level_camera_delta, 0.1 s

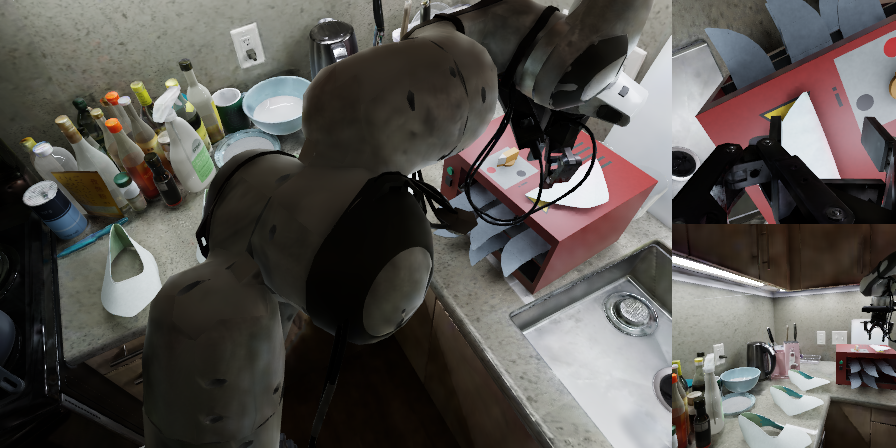R 302 595 555, -2 100 6, -7 -6 100, 61. Camera 862, -8 79 61, 99 10 0

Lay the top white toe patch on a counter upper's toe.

R516504497493504499501
